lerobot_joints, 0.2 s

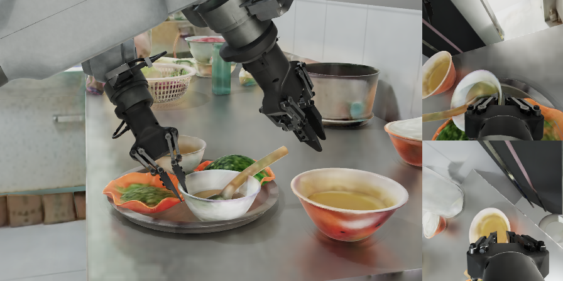R joints 139 -41 -156 100 131 -30 70, 593 -357 193, 61 12 -79, -53 -67 -51, 23. L joints 156 85 -82 -95 -72 25 -24, 426 -194 55, 39 -54 -75, -91 -7 -42, 14. Camera 287 -1006 413, 21 93 -30, 97 -22 1
{"right_j1.pos": 139.0, "right_j2.pos": -40.7, "right_j3.pos": -155.7, "right_j4.pos": 99.6, "right_j5.pos": 130.6, "right_j6.pos": -29.6, "right_j7.pos": 70.5, "right_grip.pos": 25, "left_j1.pos": 155.9, "left_j2.pos": 85.2, "left_j3.pos": -82.3, "left_j4.pos": -94.7, "left_j5.pos": -72.3, "left_j6.pos": 24.5, "left_j7.pos": -23.8, "left_grip.pos": 15}

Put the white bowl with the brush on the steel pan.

{"right_j1.pos": 139.0, "right_j2.pos": -40.7, "right_j3.pos": -155.7, "right_j4.pos": 99.6, "right_j5.pos": 130.6, "right_j6.pos": -29.6, "right_j7.pos": 70.5, "right_grip.pos": 27, "left_j1.pos": 153.3, "left_j2.pos": 82.3, "left_j3.pos": -83.1, "left_j4.pos": -100.4, "left_j5.pos": -73.3, "left_j6.pos": 25.7, "left_j7.pos": -25.4, "left_grip.pos": 16}
